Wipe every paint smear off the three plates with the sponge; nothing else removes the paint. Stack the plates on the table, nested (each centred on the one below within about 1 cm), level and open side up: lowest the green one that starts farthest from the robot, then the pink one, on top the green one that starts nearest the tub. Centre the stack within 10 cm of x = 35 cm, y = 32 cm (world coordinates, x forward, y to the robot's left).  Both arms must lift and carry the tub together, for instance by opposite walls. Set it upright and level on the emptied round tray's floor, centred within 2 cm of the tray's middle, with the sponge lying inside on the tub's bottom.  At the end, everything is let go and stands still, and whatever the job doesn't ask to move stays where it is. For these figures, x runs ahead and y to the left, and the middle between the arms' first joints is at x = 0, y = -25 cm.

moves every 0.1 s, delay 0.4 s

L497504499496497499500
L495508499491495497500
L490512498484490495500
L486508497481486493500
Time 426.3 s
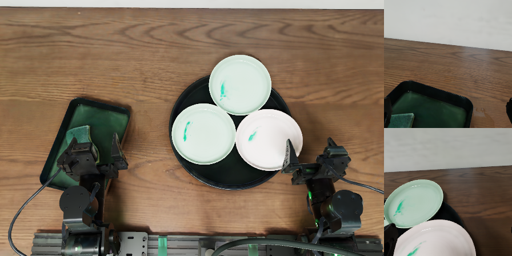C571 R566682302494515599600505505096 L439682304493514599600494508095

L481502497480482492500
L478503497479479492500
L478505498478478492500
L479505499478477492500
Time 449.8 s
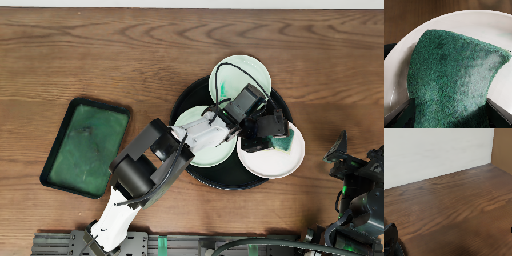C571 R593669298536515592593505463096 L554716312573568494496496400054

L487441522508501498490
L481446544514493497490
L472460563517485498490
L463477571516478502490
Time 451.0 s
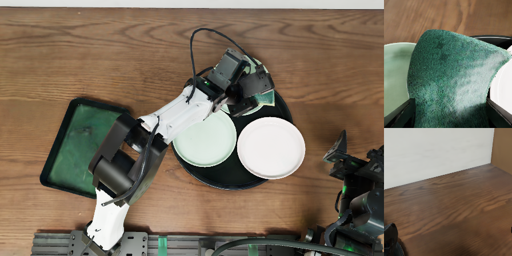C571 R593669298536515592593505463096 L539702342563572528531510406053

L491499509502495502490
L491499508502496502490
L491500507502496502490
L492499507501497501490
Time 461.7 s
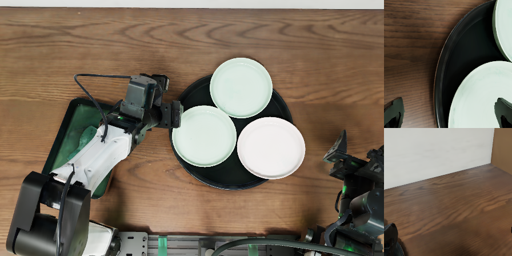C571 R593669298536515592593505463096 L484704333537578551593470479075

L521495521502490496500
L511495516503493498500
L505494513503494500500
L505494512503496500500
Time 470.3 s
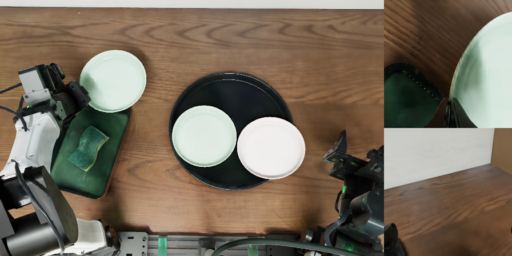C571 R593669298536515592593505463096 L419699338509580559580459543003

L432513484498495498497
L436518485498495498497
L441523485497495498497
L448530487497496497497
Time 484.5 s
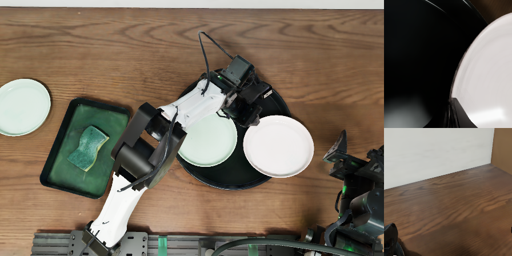C571 R593669298536515592593505463096 L544714324563576484550444434003

L506465509506499495498
L506464509506499495498
L506468508506499495498
L504479506504499497498
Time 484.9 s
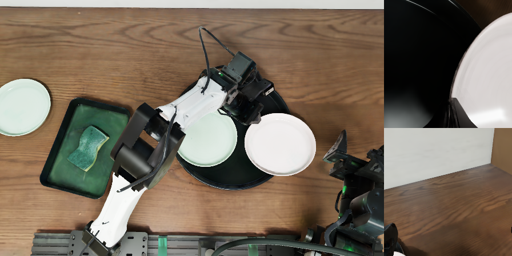C571 R593669298536515592593505463096 L544712325563576484550444434003

L501494502
L500504501
L499506500
L499506500
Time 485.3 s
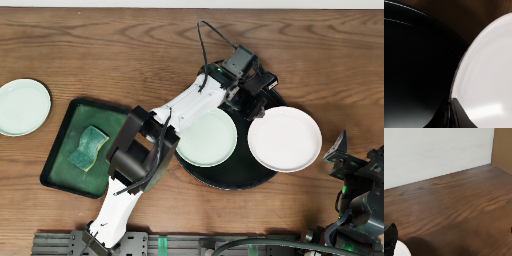C571 R593669298536515592593505463096 L546703327566574488548446431003

L499506499
L499506499
L499506499
L499505499
L499505499
L499505499
L499505499
L488504499499497501498
L476503499499494501498
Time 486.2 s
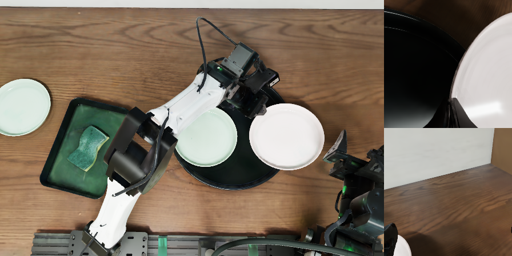C571 R593669298536515592593505463096 L546702327567573489548446430003

L456499496498489502498
L441486501501485501498
L429476505503481500498
L424477505503479500498
L421485502501478501498
L421491500500478502498
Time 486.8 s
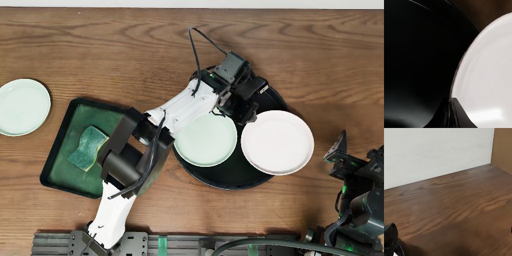C571 R593669298536515592593505463096 L538707324565576490554445436003

L421494499500479503498
L421495499501479503498
L421495498501479503498
L420497496501480503498
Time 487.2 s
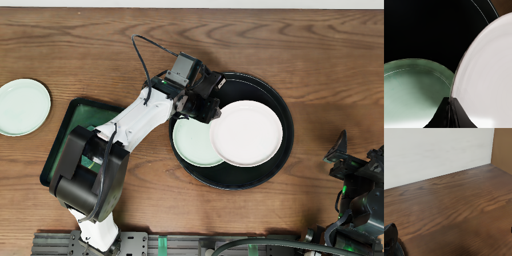C571 R593669298536515592593505463096 L512701326564576506568447449003

L421498495500481503498
L421499494500482504498
L422500494501483504498
L422499494501483504498
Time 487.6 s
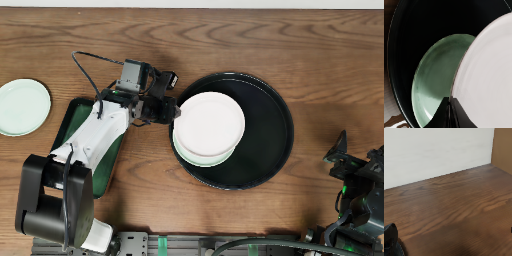C571 R593669298536515592593505463096 L485700326559578522580448469003

L423499493501483504498
L424499493501484504498
L424498494502484505498
L423496497502484505498
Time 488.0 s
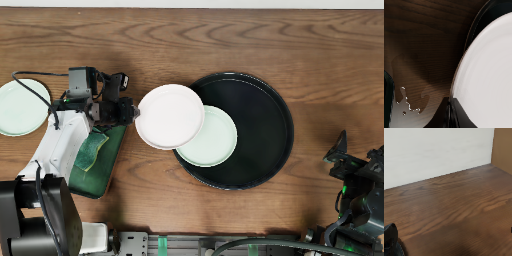C571 R593669298536515592593505463096 L458700327549580534586450492003

L421496501501484505498
L420498501500483505498
L420499499500483504498
L420499498499483504498
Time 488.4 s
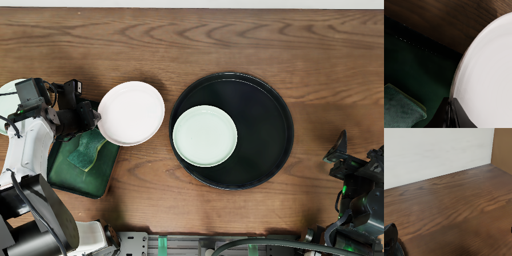C571 R593669298536515592593505463096 L431700324537582544587453513003

L421500498499483504498
L422502498499482504498
L426506497499482503498
L429508498499482503498
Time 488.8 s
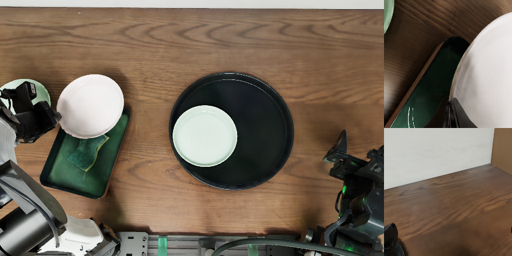C571 R593669298536515592593505463096 L404699324524583551584456533003

L433513499499483503498
L437516498499483503498
L442519497499484502498
L445520497499484501498
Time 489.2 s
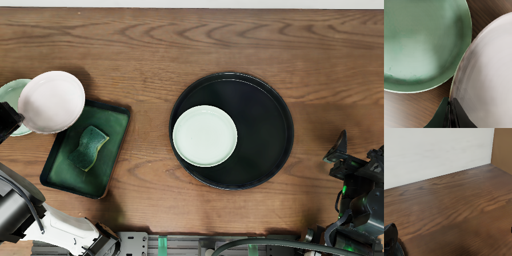C571 R593669298536515592593505463096 L379701324510584553577459549003

L460520498499488501498
L475520498499492501498
L487518498499495501498
L492518499
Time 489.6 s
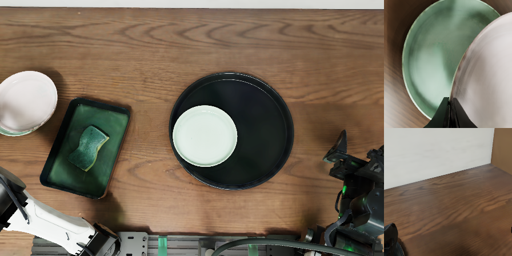C571 R593669298536515592593505463096 L360706324499585553569462562003

L496521497
L500526495498499497498
L502524493497499496498
L502519493498499497498
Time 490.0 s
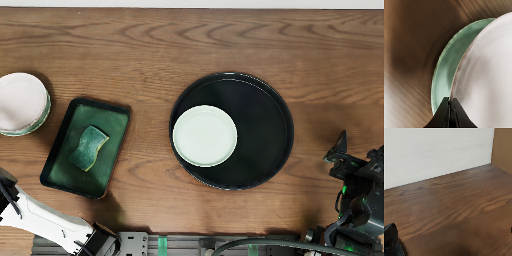C571 R593669298536515592593505463096 L352711324493584553565463567003

L502513494
L501511494
L502510494
L501510494
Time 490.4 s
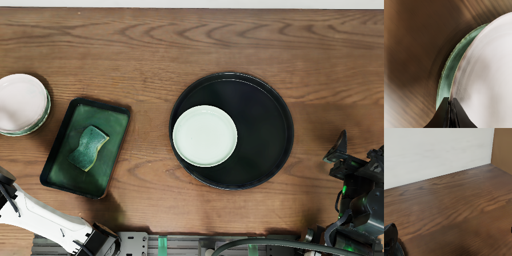C571 R593669298536515592593505463096 L351715325492584553564463567003

L501509495
L501507496
L501504498
hold
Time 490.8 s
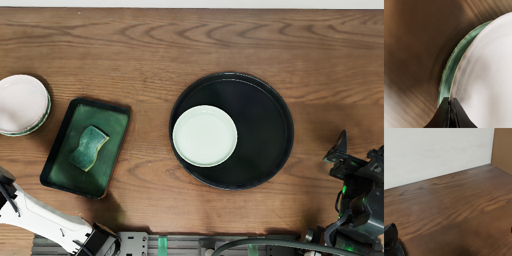C571 R593669298536515592593505463096 L351716324492584553564463567003

hold
hold
L500500500500500500514
L500500500500500500511
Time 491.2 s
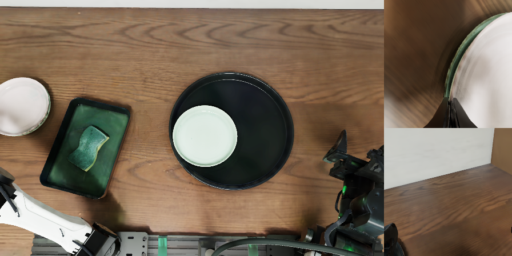C571 R593669298536515592593505463096 L352717323493585552563463568003

L500499500500500500508
hold
L495491504
L490483508
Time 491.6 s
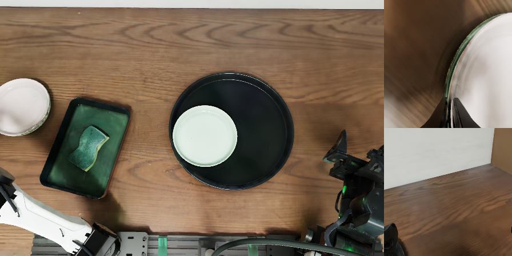C571 R593669298536515592593505463096 L352717323493585553563463568010

L488470507
L486459506
L505455504502507503500
L523451506503513504500
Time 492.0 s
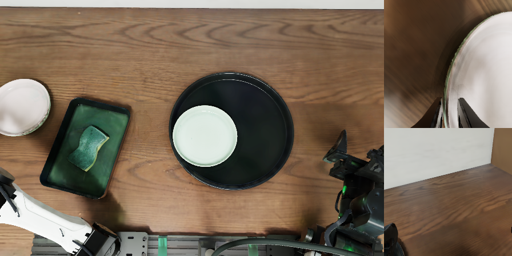C571 R593669298536515592593505463096 L352717323494585552563463568014

L547455511504523505500
L563459516506530507500
L581472519506535505500
L587482518505537503500
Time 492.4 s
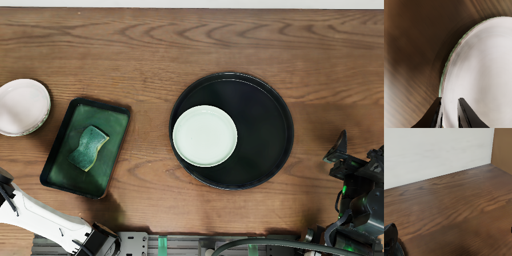C571 R593669298536515592593505463096 L352712322499587549562462569014

L586485515504537502500
L583483514505537502500
L583482514506536503500
L583483513507536502500
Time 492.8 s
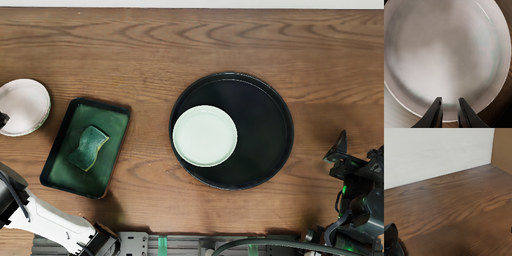C571 R593669298536515592593505463096 L372706325510587549578462550014

L584484511506536502500
L583485510506535501500
L583485510506535500500
L583485509506534500500
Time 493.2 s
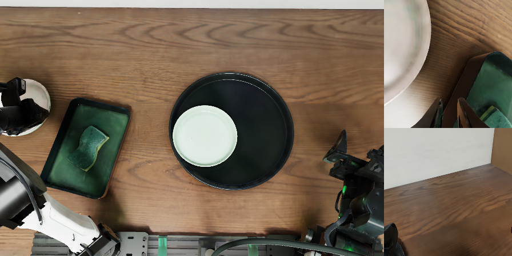C571 R593669298536515592593505463096 L399706329528586542590461519014

L583486509505534499500
L583487508505534499500
L581487510505533499500
L580489514506533498500
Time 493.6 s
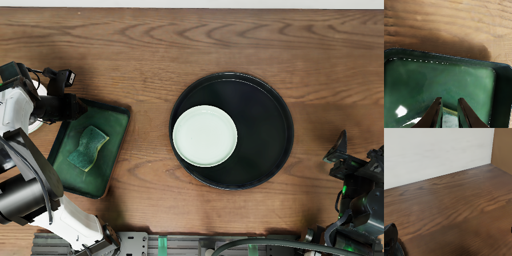C571 R593669298536515592593505463096 L425705332542586529591461485014

L580494515504533498500
L580497513503533497500
L577498513504531497500
L573497512504530497500
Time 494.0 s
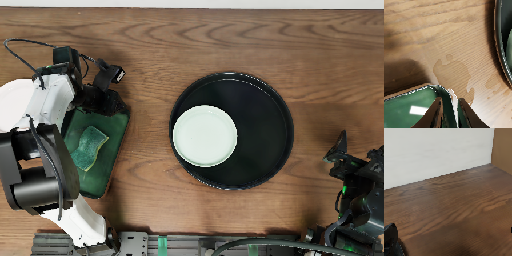C571 R593669298536515592593505463096 L453705334550586513579461453014

L560496509504525497500
L548495509504521496500
L529493506504513496500
L516492505504507496500
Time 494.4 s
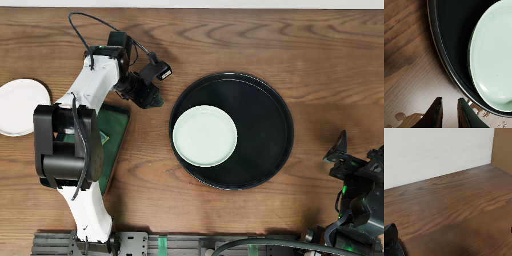C571 R593669298536515592593505463096 L478707337552585495559460430014

L510490502503504497500
L509490502502504497500
L509490502502503497500
L509490503503503497500
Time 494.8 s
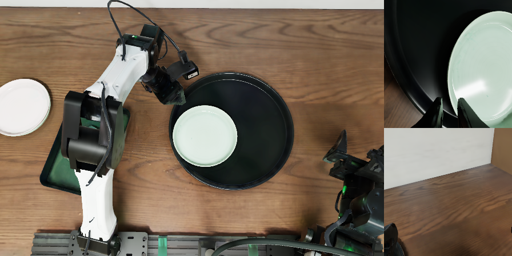C571 R593669298536515592593505463096 L490709339551585486544460420014

L508493500502503498500
L506495500
L503496500
L501497501
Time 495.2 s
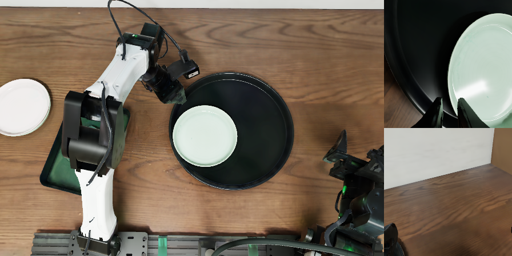C571 R593669298536515592593505463096 L491708339551585486543461419014

L500499500
hold
hold
hold
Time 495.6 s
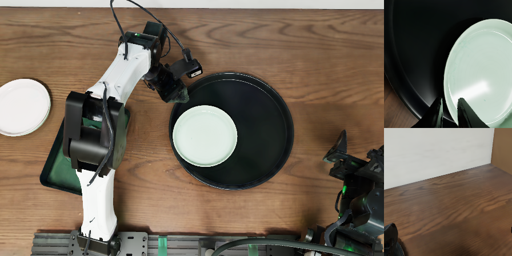C571 R593669298536515592593505463096 L493706339552584486540461417014

L502508498500499500522
L505517495500500500522
L507527490499499500510
L508534484496499501500
L507532486495498501500
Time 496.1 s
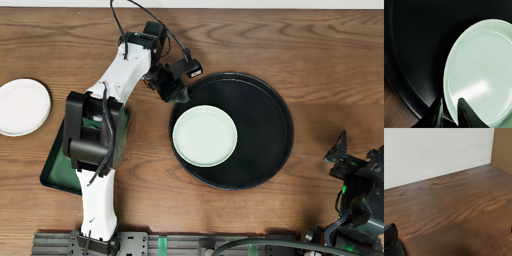C571 R593669298536515592593505463096 L493706339552584486540461417019

L507529489496498501500
L506528492495498501500
L505527492494498502500
L502521492495498501500
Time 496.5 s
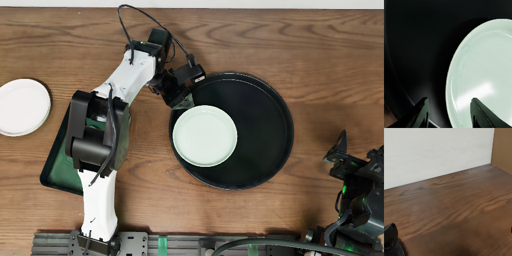C571 R593669298536515592593505463096 L496712339553584488539464415035

L500514494496498501500
L498510494497498501500
L498510493497498501500
L498510493497498501500
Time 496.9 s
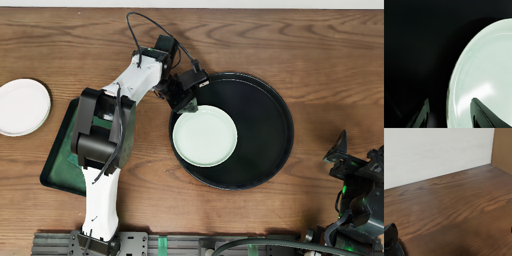C571 R593669298536515592593505463096 L499718338553584487539463416035

L498510493496498501500
L498507494497499501500
L499505497
L499504497
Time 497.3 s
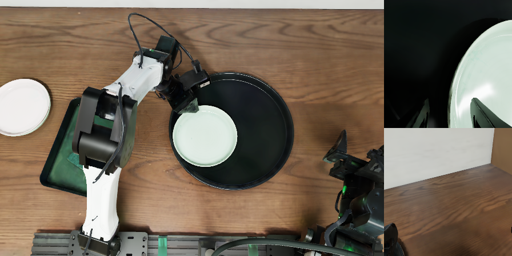C571 R593669298536515592593505463096 L499719338553584488539463416035

L499503499
hold
hold
hold
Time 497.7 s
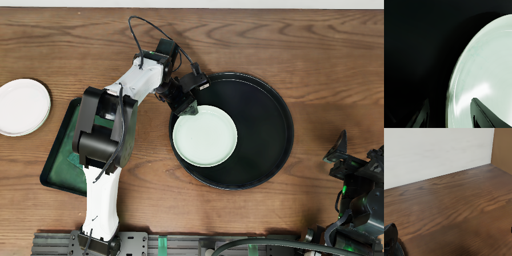C571 R593669298536515592593505463096 L498720337553584486540461417035

hold
hold
L500500500500500500464
L500499500500500500464
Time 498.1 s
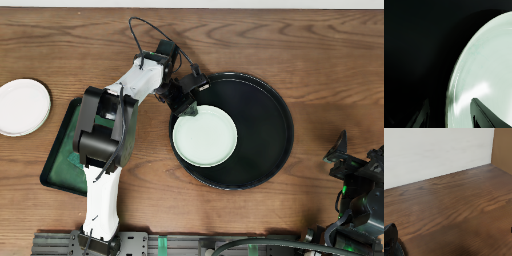C571 R593669298536515592593505463096 L498721336552584486540461417035

L500499500500500500488
hold
hold
hold
L503492505
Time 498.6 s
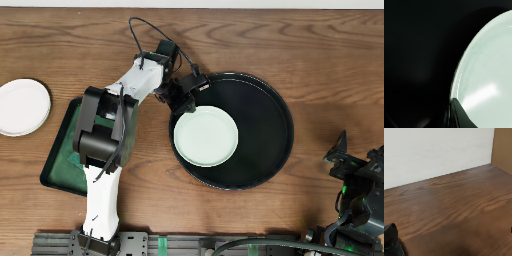C571 R593669298536515592593505463096 L498721336552584486540461417003

L506486510
L508478513
L510471514503500499497
L508464510503500499498
L506457508
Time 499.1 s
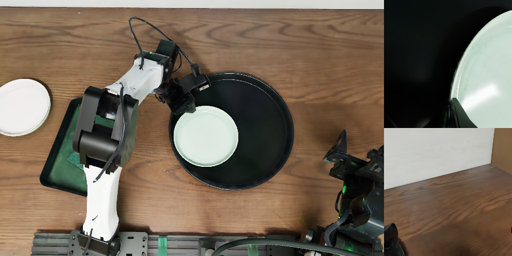C571 R593669298536515592593505463096 L498721336552584485541460418003

L505456508504499499497
L505455509505499498498
L504462508506499498497
L504468508507500498497
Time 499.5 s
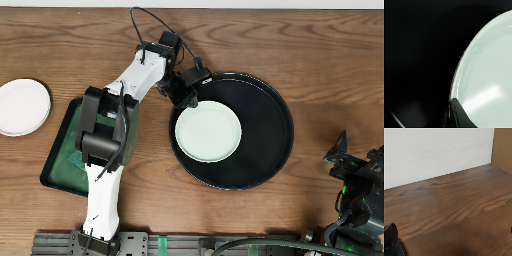C571 R593669298536515592593505463096 L500715338552584483540459418003

L504472507506500498497
L504472507506500498497
L504473507507500498497
L503475506506500498497
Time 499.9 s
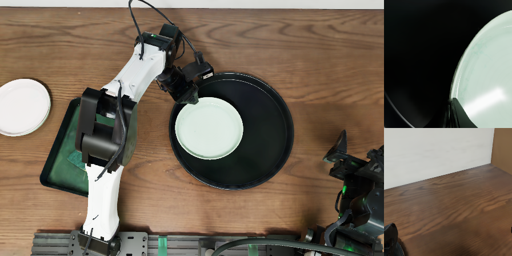C571 R593669298536515592593505463096 L500710338551584482541457419003

L503478505506500498497
L502484504504500499497
L501492502
hold
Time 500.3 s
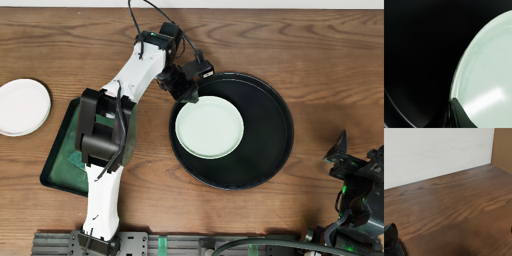C571 R593669298536515592593505463096 L500708339551584482541458419003

L499502500
L500503500
L500503500
L499503500
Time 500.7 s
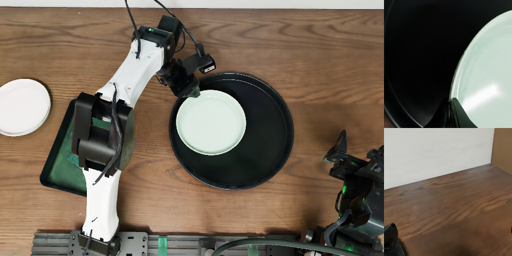C571 R593669298536515592593505463096 L501702340553584486540462417003

L499502500
L500502500
L500502500
L500503500
L499503500
L488502498500496500497
L477501497500491500497
L458499492499484500497
L441493492499478500497
L427490492500473501497
L422491491500471501497
L421496488499470501497
